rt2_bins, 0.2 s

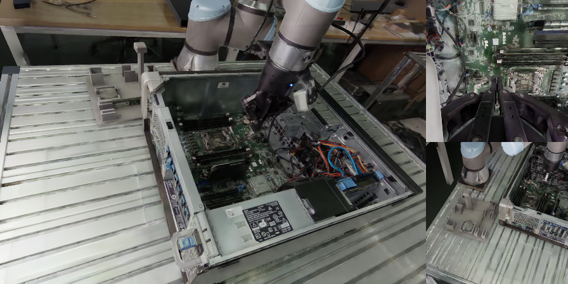R 381 5 113, 0 0 -100, -3 -100 0, 0. Camera 699 -318 486, -56 38 -73, 36 91 20

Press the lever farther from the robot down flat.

0 131 123 127 128 128 128 255
